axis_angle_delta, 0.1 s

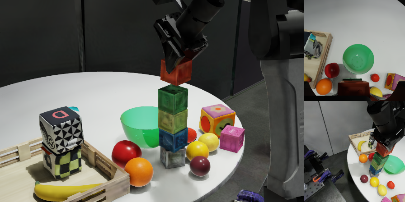R 357 -297 275, 64 -17 -75, -22 -97 2, 49. Camera -28 484 570, 46 -79 -41, -86 -50 0

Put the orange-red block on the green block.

position: 0.3 0.2 0.3; rotation: -0.24 -0.65 0.72 1.2; gripper: 3.7
